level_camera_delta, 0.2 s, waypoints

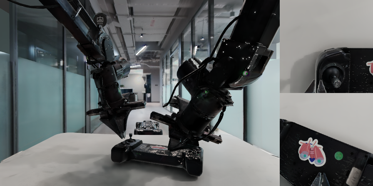R 76 141 431, -34 74 58, 93 36 9, 0. L -47 124 489, 25 94 23, 93 -17 -34, 4. Camera 182, 0 2 100, 100 0 0

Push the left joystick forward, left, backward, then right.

R504511490495500498500 L509497500502500499499
